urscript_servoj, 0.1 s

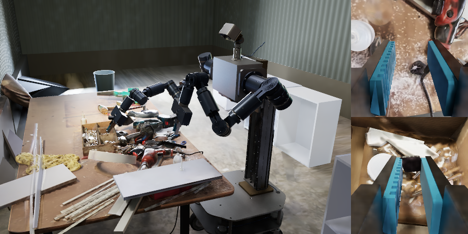R joints 162 -102 42 15 20 -53 -152, 737 -322 71, 60 -7 -80, 4 -99 11, 13. L joints -137 -99 138 -105 -34 121 -71, 443 162 214, 20 -21 -96, 0 -98 21, 23. Camera 994 1677 881, -32 -88 -34, -94 34 0
servoj([2.8258, -1.7772, 0.7408, 0.2695, 0.3423, -0.9202, -2.6609]) # right
rq_move(220) # right
servoj([-2.3963, -1.7234, 2.4034, -1.8263, -0.5922, 2.1193, -1.2326]) # left
rq_move(192) # left

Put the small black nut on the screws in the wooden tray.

servoj([2.8272, -1.7868, 0.7405, 0.2425, 0.3432, -0.8998, -2.6588]) # right
rq_move(229) # right
servoj([-2.3948, -1.7267, 2.4087, -1.8251, -0.5888, 2.1168, -1.2342]) # left
rq_move(194) # left
